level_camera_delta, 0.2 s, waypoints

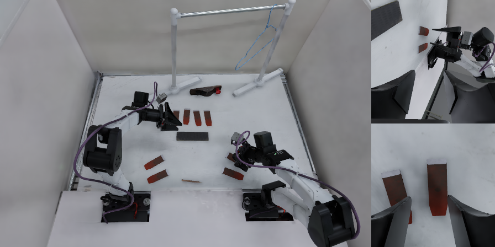R 247 928 343, -54 77 34, 56 2 83, 55. L -36 823 466, 93 37 9, 37 -93 -1, 43. Camera 978, 0 87 50, 100 0 0

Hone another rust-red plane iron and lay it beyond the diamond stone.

R507514495501500499501 L500500500500500500501
